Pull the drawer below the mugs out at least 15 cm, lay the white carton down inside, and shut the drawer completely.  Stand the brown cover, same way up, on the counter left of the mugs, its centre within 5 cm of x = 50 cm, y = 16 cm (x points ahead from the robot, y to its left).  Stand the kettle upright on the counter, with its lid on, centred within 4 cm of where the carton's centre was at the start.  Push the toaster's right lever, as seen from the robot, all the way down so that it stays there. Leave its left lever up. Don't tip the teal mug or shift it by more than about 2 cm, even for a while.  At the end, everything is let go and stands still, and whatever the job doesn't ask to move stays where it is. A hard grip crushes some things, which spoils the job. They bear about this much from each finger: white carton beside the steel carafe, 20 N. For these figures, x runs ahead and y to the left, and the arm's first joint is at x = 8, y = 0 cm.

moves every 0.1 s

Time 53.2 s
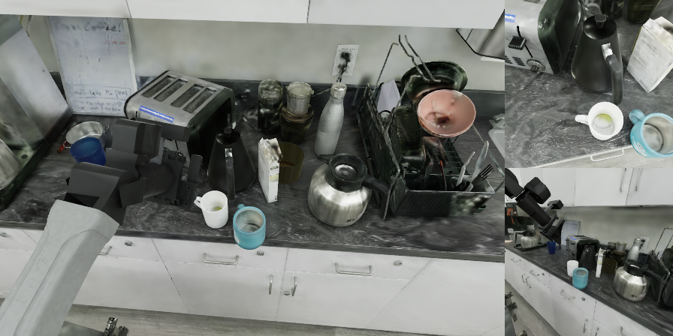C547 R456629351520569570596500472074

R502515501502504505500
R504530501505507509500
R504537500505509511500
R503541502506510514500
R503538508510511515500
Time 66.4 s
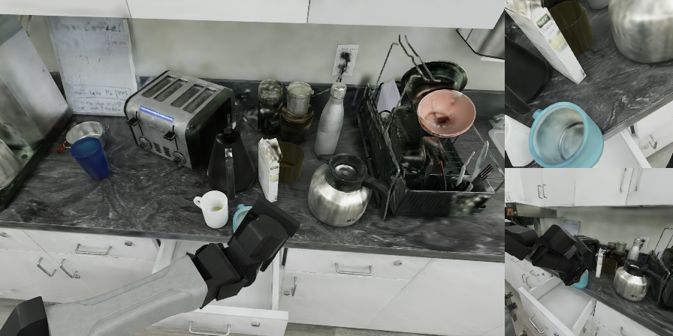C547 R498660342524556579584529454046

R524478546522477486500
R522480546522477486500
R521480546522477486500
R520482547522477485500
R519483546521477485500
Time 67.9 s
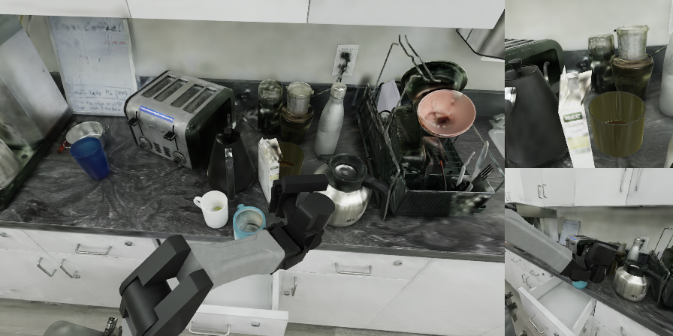C547 R515655375484513598598510514049

R499499513505494496500
R500499513505494496500
R499500510504495497500
R498501507503497498500
R497500505
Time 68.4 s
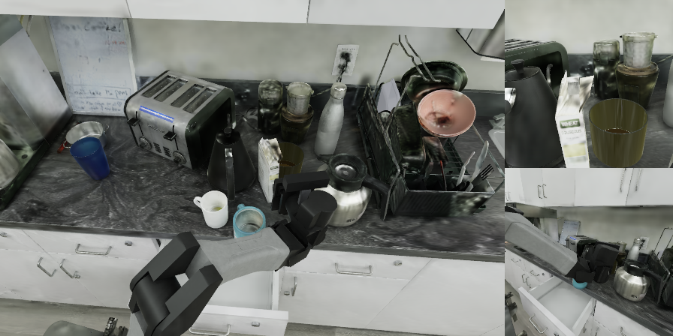C547 R515655377481510598598506519049

R497500504
R497501504
R497502504
R497503503
R498503502
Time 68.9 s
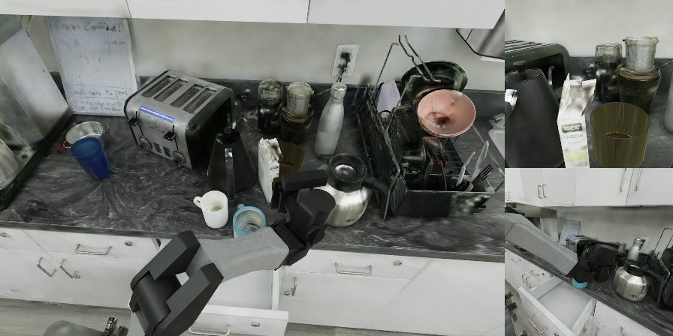C547 R515655378479508598598505520049

R499502500
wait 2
R500502499
R500502499
R500502499
R500502499
R500502499
R500502499
R500502499
R490500510500498500500
R481499520501496499500
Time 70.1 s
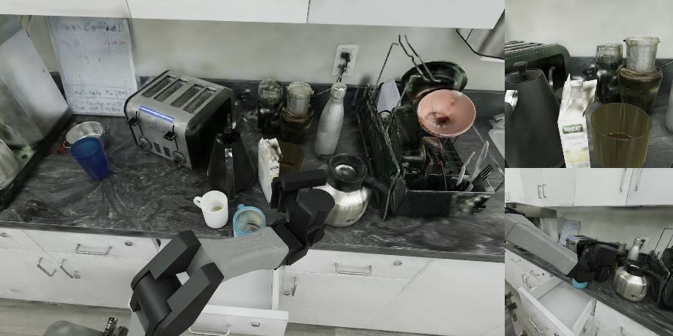C547 R515655379479508597598505520049

R478499532501494498500
R481499538502493497500
R493497528502497497500
R503493514502500497495
R506491504502502497495
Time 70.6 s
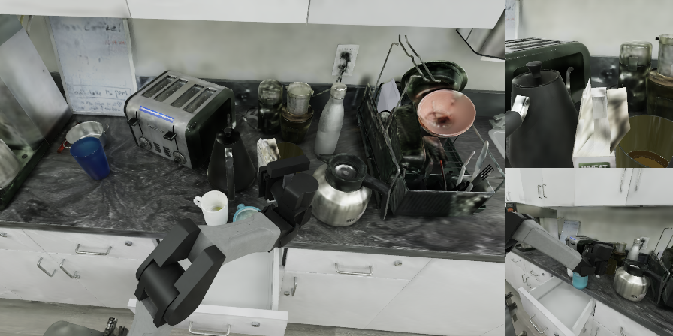C547 R505657390469508595595505531044

R509490502502503497495
R509491502502503497495
R509490502502503497495
R508491501502502498495
R506494501501502498495
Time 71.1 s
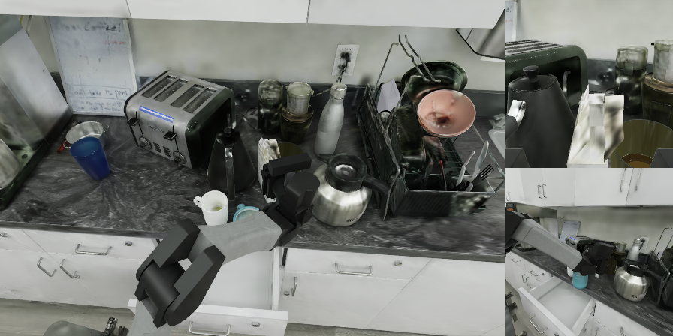C547 R507655390471507595596503529031

R503497500501501499495
R500499500500500500495
R499499500500500500495
R499499500500500500495
R499499500500500500495
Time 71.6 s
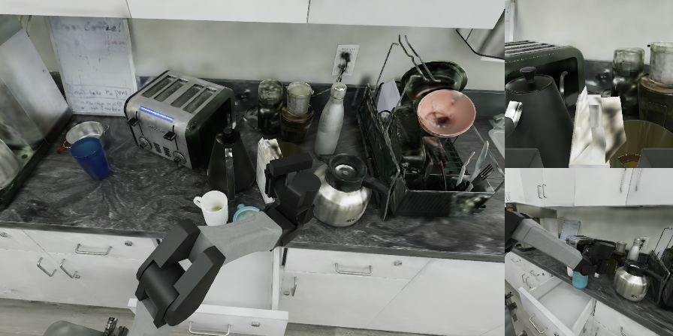C547 R507655390472507596596502528023

R499500500500500500495
R499499500500500500495
R499499500500500500495
R499500500500500500495
R499500500500500500495
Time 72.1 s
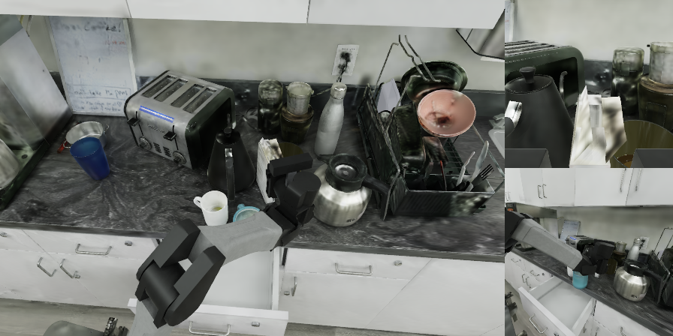C547 R508655390472507596596502528018

R499500500500500500495
R499500500500500500507
R499487500
R500475500
R500463500
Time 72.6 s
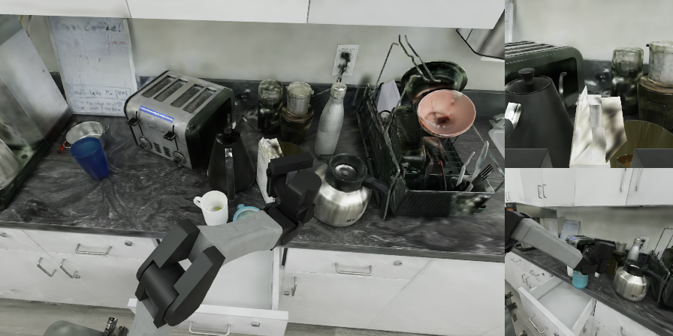C547 R508655390472508596596503528018

R499452499
R497459498
R496470497
R496484497
R497493497
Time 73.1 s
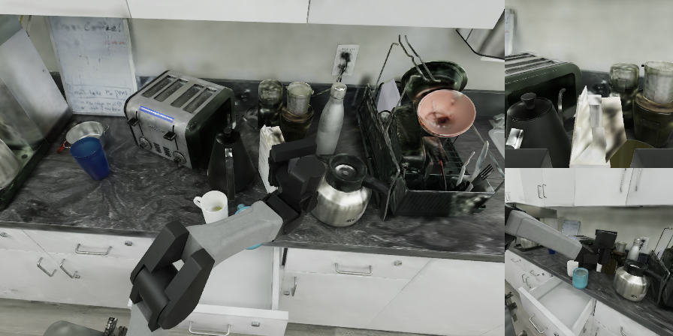C547 R509644391473507596596502527018

R497493497
R498492498
R498490499
R499490499
R499492500
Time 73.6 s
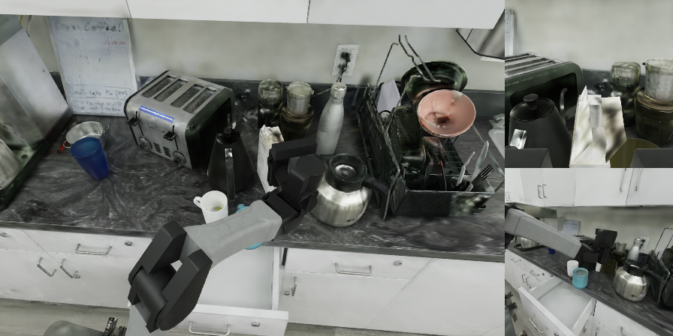C547 R508644390472508596596504527018

R500496500
hold
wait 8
R500489492497504505500
R501478485493510511500
R501466478490514516500
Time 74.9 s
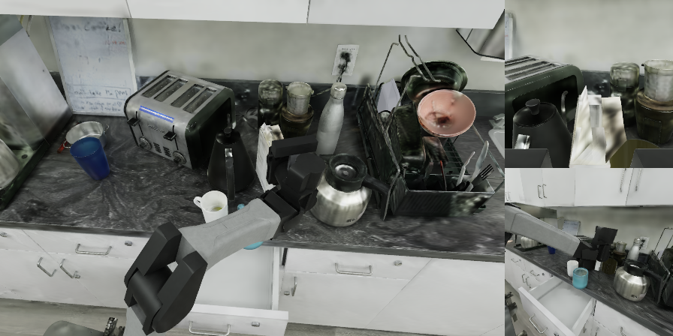C547 R507642389474509596596506526018

R503457473488518518500
R504457471487520520500
R504464470486521522500
R500479468483521524500
R498491467481521526500
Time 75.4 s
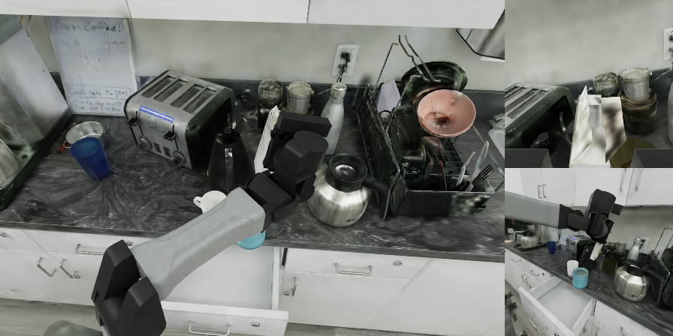C547 R508620379493516598597526503018

R494501464480521526500
R491506461480521525500
R488511458480521524500
R486512456480521523500
R483516454480520522500
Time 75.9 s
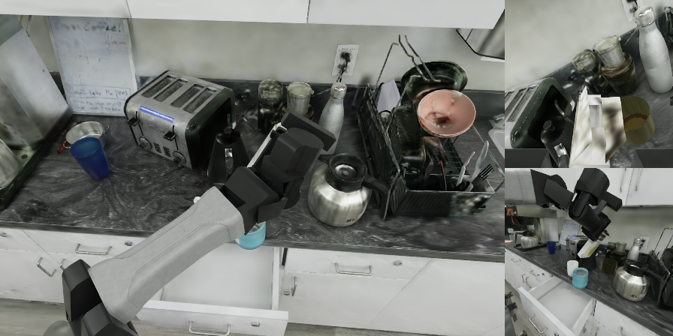C547 R505618368507533594587545478018

R481520453479520521500
R479526453479519520500
R478532453478519520500
R482533462482516518500
R482537462481515518500
